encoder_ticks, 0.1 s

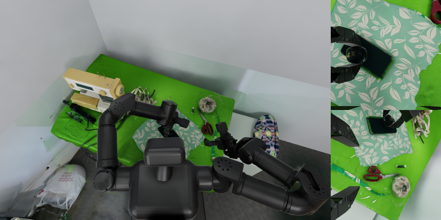R joints -71 -120 89 -157 -97 31 -22, 290 -294 143, 54 20 -82, 34 -94 -1, 99. L joints 74 174 63 -101 54 61 -39, 373 -22 58, 4 8 -100, -93 38 -1, 46. Camera -150 -22 1275, 49 1 -87, -2 -100 -2
1239,679,3060,258,941,2405,1793,99,2885,4033,2766,896,2664,2744,1600,46

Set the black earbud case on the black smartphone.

1239,679,3060,258,941,2405,1793,100,2919,4052,2769,923,2655,2745,1609,36
